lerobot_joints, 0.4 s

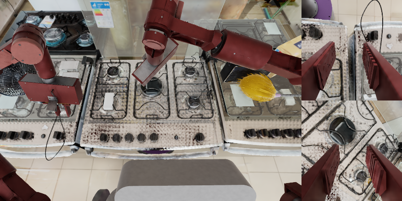R joints 45 96 7 -68 88 98 28, 496 16 273, 45 -3 -89, 63 -69 35, 30. L joints -46 47 1 -103 -129 119 113, 341 373 221, -30 15 -94, 5 99 14, 31. Camera 113 37 756, 46 0 -89, -1 -100 0
{"right_j1.pos": 45.3, "right_j2.pos": 96.2, "right_j3.pos": 6.8, "right_j4.pos": -68.4, "right_j5.pos": 87.9, "right_j6.pos": 98.4, "right_j7.pos": 28.4, "right_grip.pos": 33, "left_j1.pos": -46.1, "left_j2.pos": 47.0, "left_j3.pos": 0.6, "left_j4.pos": -103.1, "left_j5.pos": -128.8, "left_j6.pos": 118.7, "left_j7.pos": 113.0, "left_grip.pos": 34}

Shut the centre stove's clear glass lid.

{"right_j1.pos": 47.9, "right_j2.pos": 92.9, "right_j3.pos": 4.5, "right_j4.pos": -60.5, "right_j5.pos": 80.8, "right_j6.pos": 92.8, "right_j7.pos": -0.6, "right_grip.pos": 50, "left_j1.pos": -48.3, "left_j2.pos": 46.7, "left_j3.pos": 3.5, "left_j4.pos": -103.6, "left_j5.pos": -129.5, "left_j6.pos": 117.4, "left_j7.pos": 114.2, "left_grip.pos": 34}
